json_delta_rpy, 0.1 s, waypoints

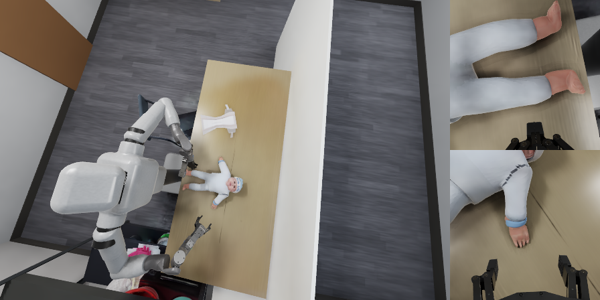R 395 -225 213, 36 50 -78, 87 -50 8, 72. L 221 106 142, 2 -46 -89, -99 10 -8, 0. Camera 474 131 1166, -3 15 -99, 99 16 0

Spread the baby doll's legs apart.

{"right": {"position": {"x": 0.4, "y": -0.4, "z": 0.1}, "rotation": {"roll": -0.1, "pitch": -0.1, "yaw": 0.0}}, "left": {"position": {"x": 0.6, "y": -9.1, "z": -1.5}, "rotation": {"roll": -0.5, "pitch": -0.1, "yaw": 0.7}}}
